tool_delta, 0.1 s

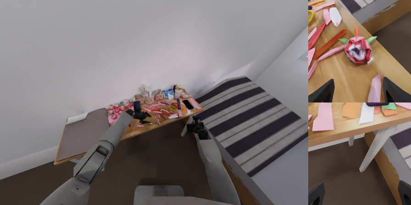R 357 739 428, 10 63 77, 99 -16 0, 89. L -35 751 486, 87 49 2, -12 26 -96, 59. Base. Camera 797, 0 73 69, 100 -1 0

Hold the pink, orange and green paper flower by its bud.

L500501502500500500501 B500500500
